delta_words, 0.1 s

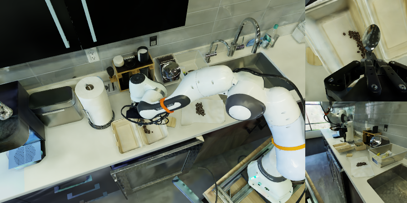R -67 1069 605, 0 100 -2, -100 0 8, 7. Camera 1188, 0 83 56, 100 0 0

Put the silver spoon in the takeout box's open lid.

R left 34 down 9 near 26 tipaway 1 ccw 10 close 7
